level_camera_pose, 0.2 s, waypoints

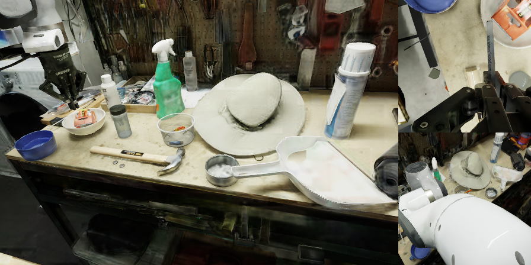R -387 289 613, -4 100 1, 49 1 87, 8. Camera 441, -4 56 83, 100 8 0
R403572403496600501549501587008

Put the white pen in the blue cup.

R393574400498600502549500587000
